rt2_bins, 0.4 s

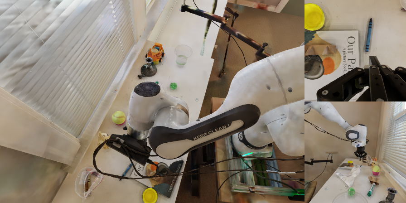R 567 155 95, 15 35 -92, 93 -38 0, 0. Camera 486 267 799, 3 -45 -89, -100 -8 1

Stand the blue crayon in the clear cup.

0 133 140 103 146 122 104 205
